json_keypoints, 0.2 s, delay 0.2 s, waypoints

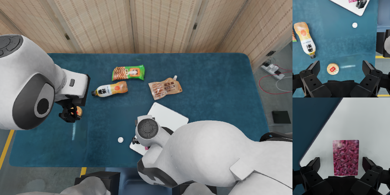R 252 -2 27, 0 1 -100, 20 -98 -1, 85. L 332 245 317, 0 -3 -100, -100 0 0, 85. Camera 156 -12 867, 37 3 -93, 5 -100 -1
{"right": {"points": [252.8, -3.7, 146.9, 242.0, 49.1, 27.6, 262.9, -53.5, 26.2]}, "left": {"points": [332.9, 248.9, 436.8, 280.0, 245.2, 317.1, 384.9, 245.2, 316.6]}}

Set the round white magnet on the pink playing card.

{"right": {"points": [252.7, 66.9, 176.7, 241.6, 117.6, 56.4, 264.4, 15.1, 57.0]}}
